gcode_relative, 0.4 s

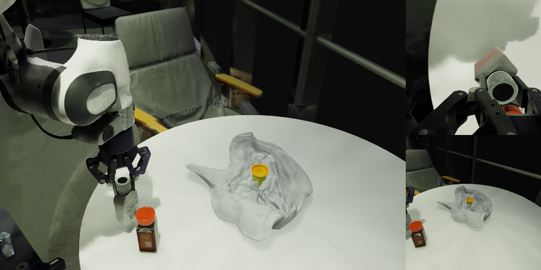R 404 181 134, 0 0 -100, 94 -35 0, 32. Camera 134 -377 648, 58 62 -53, 73 -68 0

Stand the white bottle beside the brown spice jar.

G91 G1 X0.3 Y-8.5 Z-20.4 A0.0 B0.0 C0.0 S0.3
